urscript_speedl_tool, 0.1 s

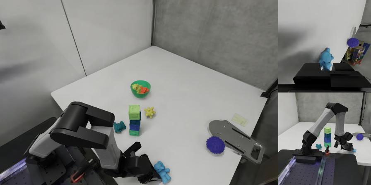R 87 699 177, 69 69 23, 65 -73 23, 6. Camera 731, 0 69 73, 100 0 0

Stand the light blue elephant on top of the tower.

speedl(in_tool([0.002, 0.014, -0.013, 0.05, 0.00, 0.00]), a=5)
rq_move(255)
